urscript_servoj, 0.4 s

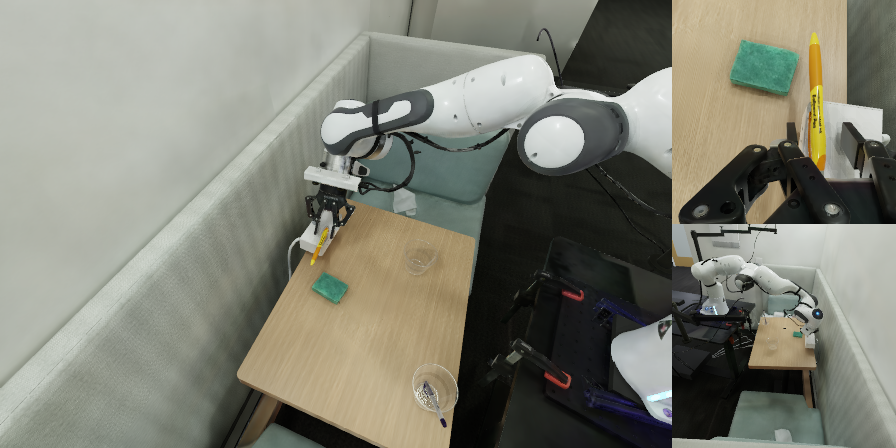R joints -16 74 13 -53 19 112 52, 706 9 101, -16 54 -83, 96 28 0, 42. Camera 393 496 787, 33 -58 -75, -84 -54 5
servoj([-0.2779, 1.2980, 0.2264, -0.9300, 0.3241, 1.9523, 0.9003])
rq_move(135)

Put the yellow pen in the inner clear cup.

servoj([-0.2779, 1.2955, 0.2255, -0.9326, 0.3241, 1.9523, 0.9003])
rq_move(255)
